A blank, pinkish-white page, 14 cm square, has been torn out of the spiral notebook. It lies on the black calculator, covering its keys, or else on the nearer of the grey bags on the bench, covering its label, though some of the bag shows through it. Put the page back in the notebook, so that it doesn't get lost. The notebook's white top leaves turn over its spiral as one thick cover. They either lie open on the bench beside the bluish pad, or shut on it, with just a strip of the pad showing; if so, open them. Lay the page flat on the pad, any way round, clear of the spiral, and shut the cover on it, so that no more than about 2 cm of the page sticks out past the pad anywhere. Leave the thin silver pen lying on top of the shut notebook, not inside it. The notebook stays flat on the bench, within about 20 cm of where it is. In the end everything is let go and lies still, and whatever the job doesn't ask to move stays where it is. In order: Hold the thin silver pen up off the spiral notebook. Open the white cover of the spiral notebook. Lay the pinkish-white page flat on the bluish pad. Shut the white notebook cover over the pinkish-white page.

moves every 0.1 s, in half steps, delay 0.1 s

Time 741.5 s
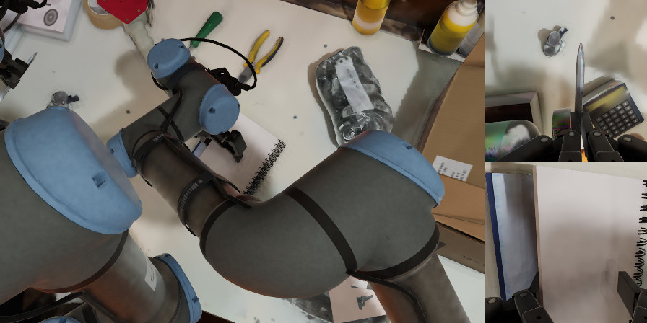C569 R491778359530593481579464450070 L394719371500600500590500456005

R518468491
R520456490
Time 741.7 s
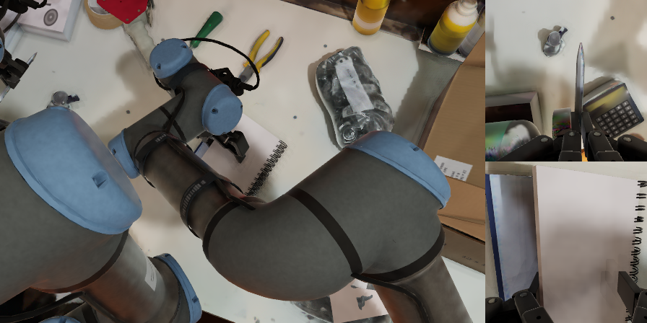C569 R493775358530593481579464450070 L394719371500600500590500456005

R526444485
R533438480
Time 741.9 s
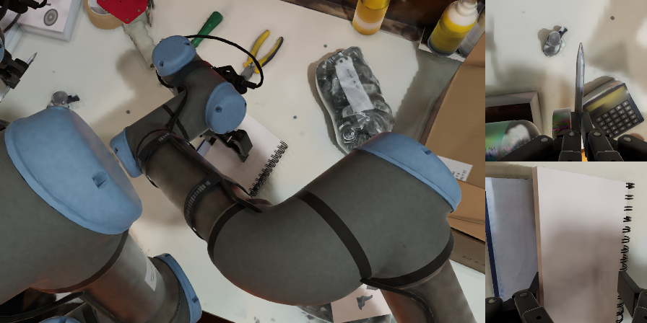C569 R495770357530593481579464450070 L394719371500600500590500456005

R544436474
R550436469
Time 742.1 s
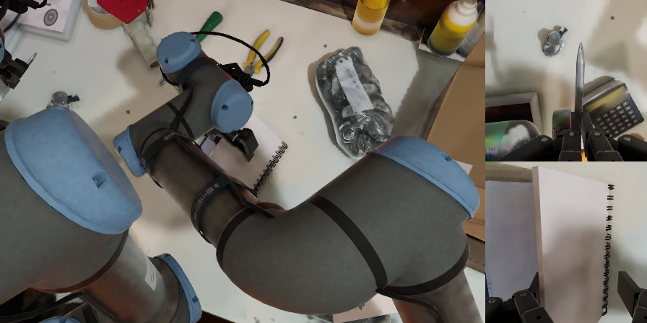C569 R499764354530593481579464450070 L394719371500600500590500456005

R566442459
R577446455
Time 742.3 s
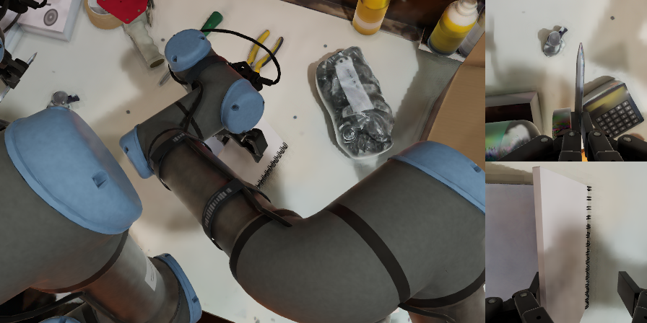C569 R506759350530593481579464450070 L394719371500600500590500456005

R587464448
R592478444
